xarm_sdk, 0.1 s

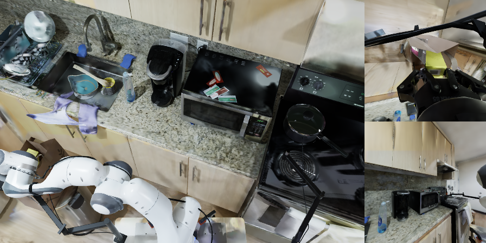R 282 775 168, 22 19 -96, 28 93 25, 46. Camera -326 -6 1617, 53 0 -85, -1 -100 0
arm.set_servo_cartesian([281.7, 774.6, 167.9, 165.6, 8.8, 161.1])
arm.set_gripper_position(450)

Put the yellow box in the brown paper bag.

arm.set_servo_cartesian([292.5, 788.2, 150.7, 164.6, 8.5, 159.0])
arm.set_gripper_position(72)
